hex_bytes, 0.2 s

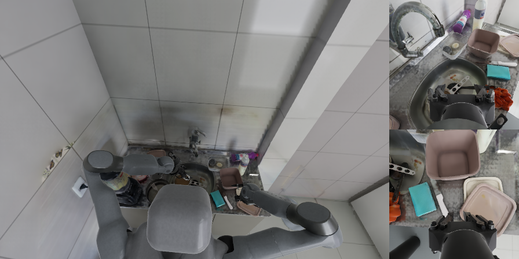R 336 1170 444, 0 97 23, 100 -1 4, 28. L -11 1070 593, 49 82 31, 52 1 -85, 81. Camera 1400, 2 72 69, 100 -3 0

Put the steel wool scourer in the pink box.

84D7E37948088037FDAEF7A678A7DD8027E580D1EB
